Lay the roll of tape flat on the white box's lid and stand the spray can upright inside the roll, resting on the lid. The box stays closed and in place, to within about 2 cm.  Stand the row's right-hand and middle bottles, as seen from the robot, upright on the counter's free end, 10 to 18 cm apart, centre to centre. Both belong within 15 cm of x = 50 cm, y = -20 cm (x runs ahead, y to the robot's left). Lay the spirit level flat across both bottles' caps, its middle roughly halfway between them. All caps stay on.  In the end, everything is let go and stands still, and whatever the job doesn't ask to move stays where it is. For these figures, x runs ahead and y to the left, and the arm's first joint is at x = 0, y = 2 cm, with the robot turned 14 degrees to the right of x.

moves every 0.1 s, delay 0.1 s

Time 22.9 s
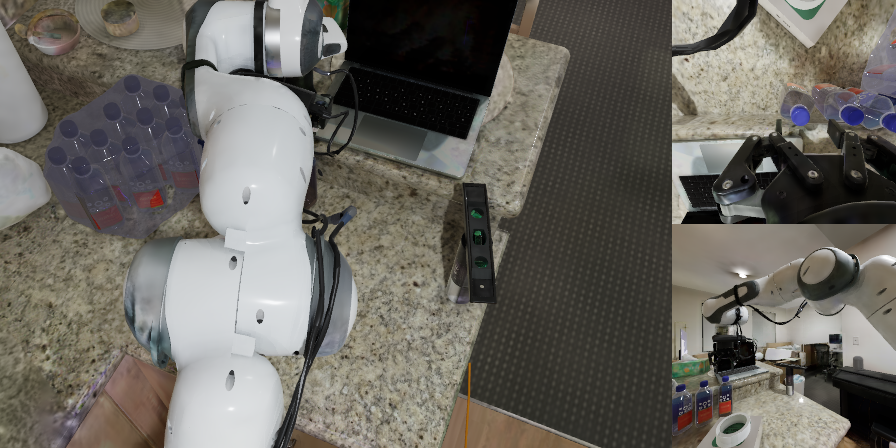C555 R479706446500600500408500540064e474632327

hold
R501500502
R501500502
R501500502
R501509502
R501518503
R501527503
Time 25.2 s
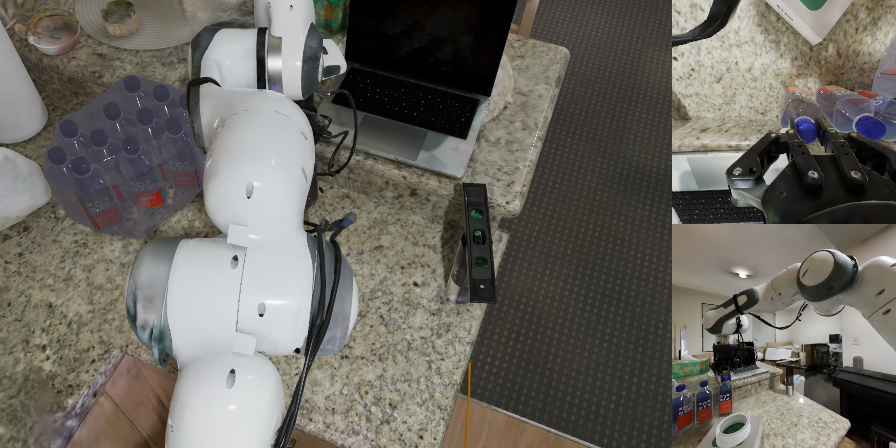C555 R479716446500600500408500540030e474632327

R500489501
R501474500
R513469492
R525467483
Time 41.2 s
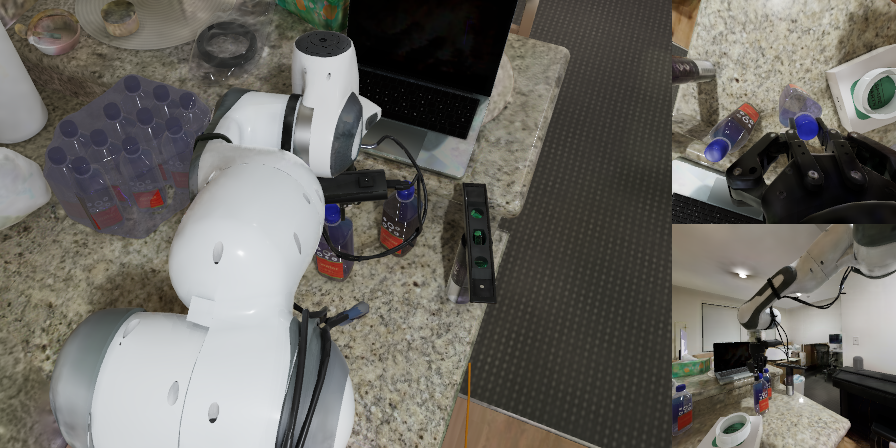C555 R495713405503600496400502492031e471611295

R504491492504496503490
R504491495504496503490
R502490499504496503490
R500490502504496503490
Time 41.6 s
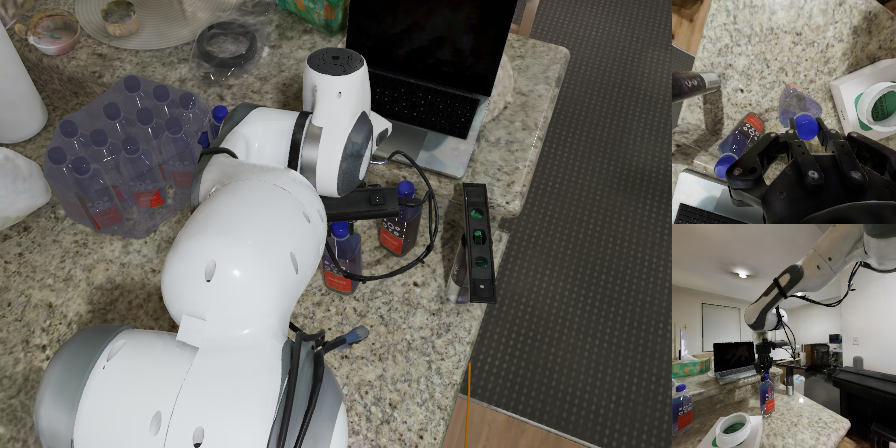C555 R499714399502600496400502492031e470609291

R499489504504496503490
R499489505504496502490
R500489506504496502490
R500489506504496502490
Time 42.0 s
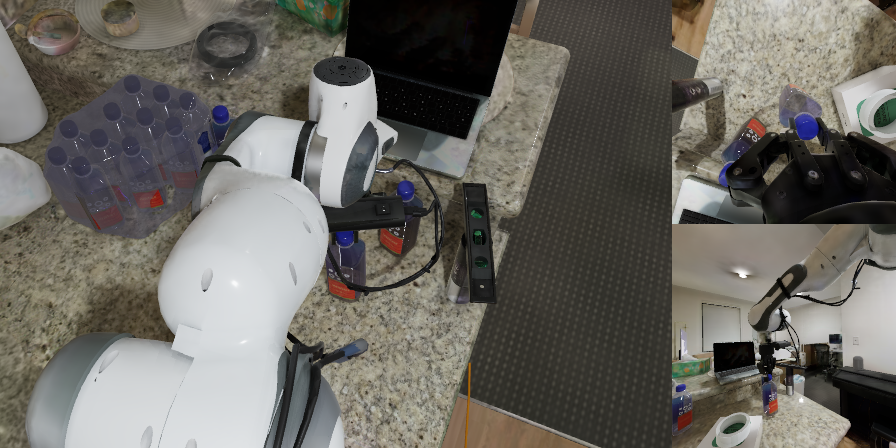C555 R500715396502600497400502492031e470609289

R499488507504496503490
R498488509503496503490
R496487512504496503490
R495487514504496502490
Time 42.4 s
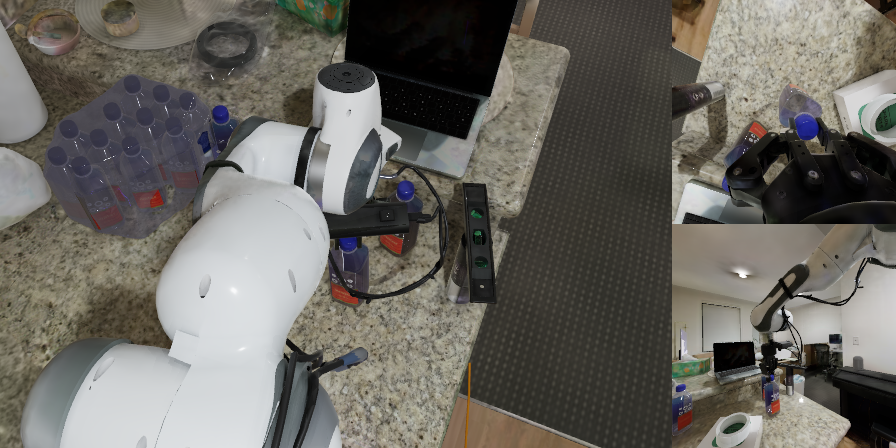C555 R501715394502600497400502492031e469608287

R495487514504496502490
R495487514503496502490
R495488513503497502490
R496491511502498502490
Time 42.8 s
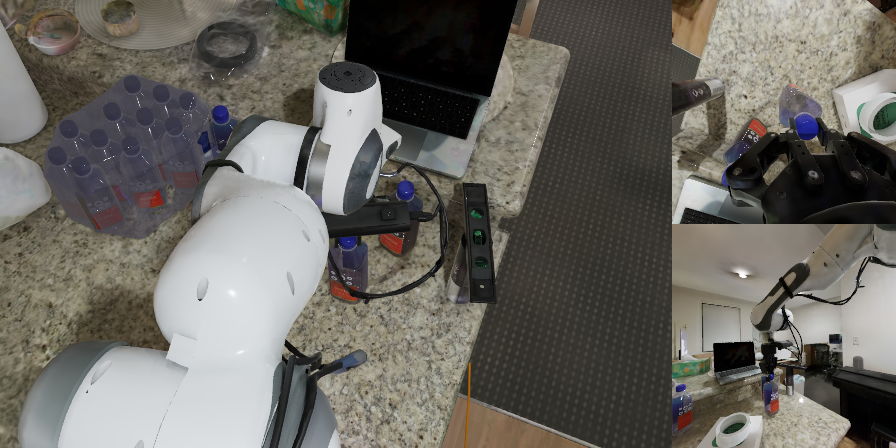C555 R501714395501600499401501490031e469608287

R498494509
R499498505
R500501502
R501503500
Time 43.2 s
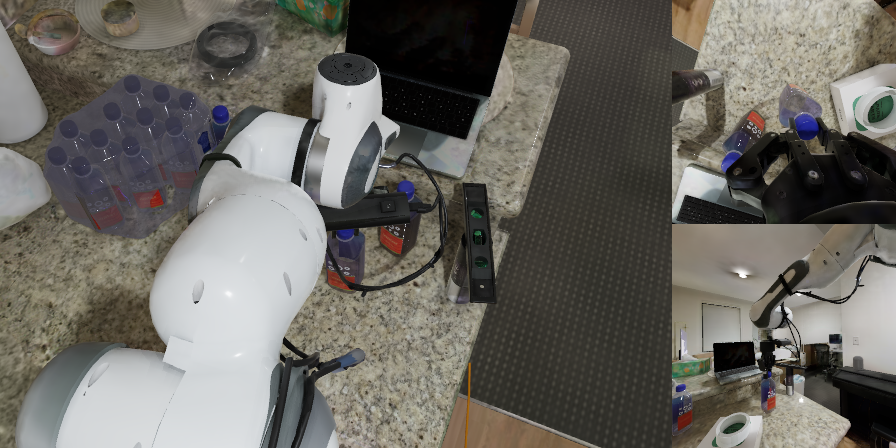C555 R500711398501600501401501488031e469608286

R501503500
R501503500
R500502500
hold
